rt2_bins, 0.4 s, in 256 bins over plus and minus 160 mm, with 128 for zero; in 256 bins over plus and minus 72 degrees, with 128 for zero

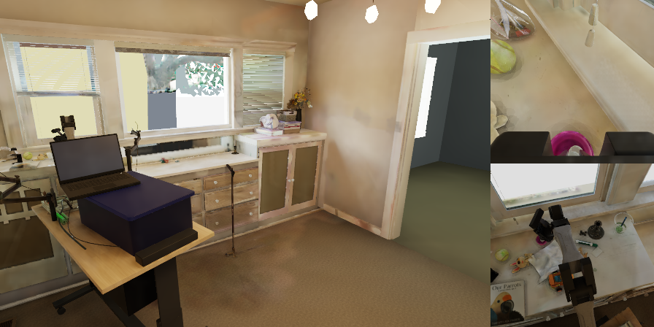R 569 -64 43, 56 54 -63, 68 -73 -2, 12. Camera -2247 705 617, 64 -72 -27, -75 -67 0

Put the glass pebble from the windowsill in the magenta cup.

0 128 128 128 128 128 128 255
